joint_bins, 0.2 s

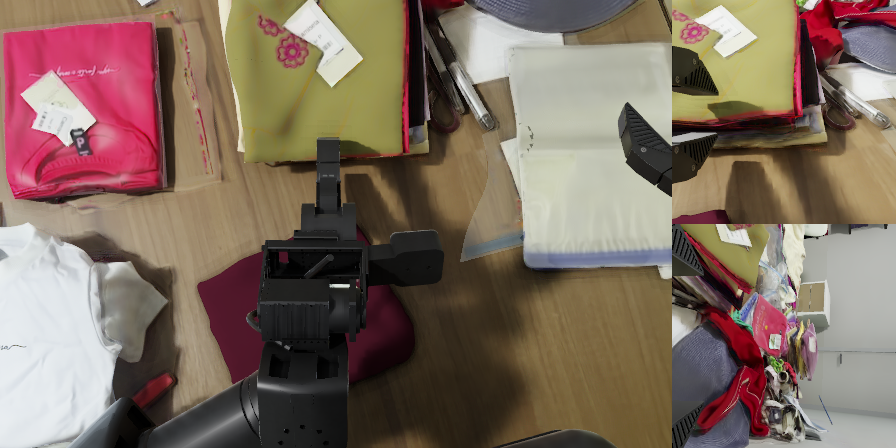R joints 31 -9 -53 -160 -38 55 32, 379 -337 226, 93 27 -26, 28 -96 0, 108. L joints -23 23 -67 -126 -95 56 -76, 425 -18 68, 77 -21 -60, -58 16 -80, 37. Camera 190 39 860, 20 -5 -98, -27 -96 0

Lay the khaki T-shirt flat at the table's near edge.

128 128 128 128 128 128 128 255 128 128 128 127 126 128 126 52
